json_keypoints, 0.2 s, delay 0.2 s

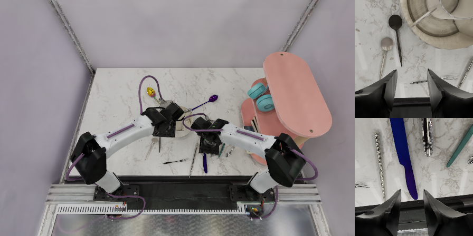R 175 -113 62, 18 -4 -98, -14 -99 1, 35. L 249 87 125, 44 0 -90, -5 -100 -2, 44. Camera -144 24 956, 50 1 -87, 0 -100 -1
{"right": {"points": [153.3, -108.4, 179.8, 178.8, -85.5, 61.5, 171.0, -139.8, 62.0]}, "left": {"points": [196.6, 87.2, 232.8, 248.0, 54.6, 124.5, 251.0, 118.9, 125.7]}}

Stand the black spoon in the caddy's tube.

{"right": {"points": [195.9, -62.5, 159.8, 229.3, -46.7, 43.3, 217.0, -91.9, 43.0]}, "left": {"points": [160.3, 109.5, 153.3, 235.8, 85.3, 60.3, 234.6, 131.0, 58.7]}}
